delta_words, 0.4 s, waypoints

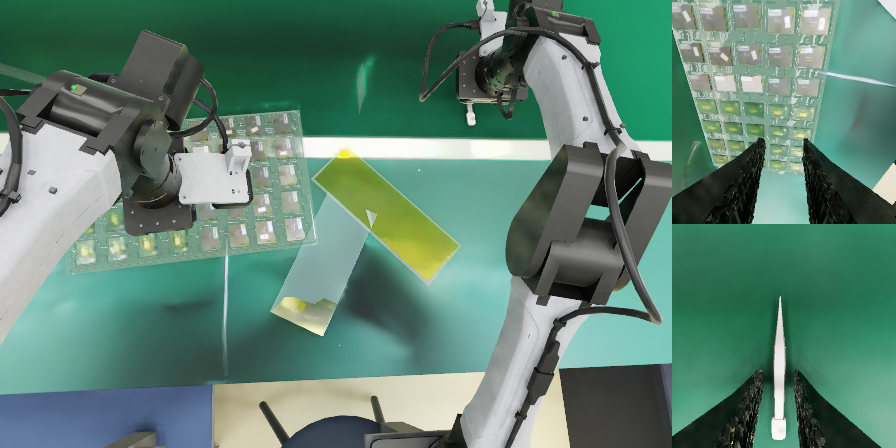R 299 707 418, -1 96 29, 100 0 3, 29. L -119 610 186, 4 100 7, 16 7 -98, 35. Camera 712, 12 96 26, 99 -12 0

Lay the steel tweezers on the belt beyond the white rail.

R up 45 cw 1 open 1 L down 1 tipaway 0 close 1
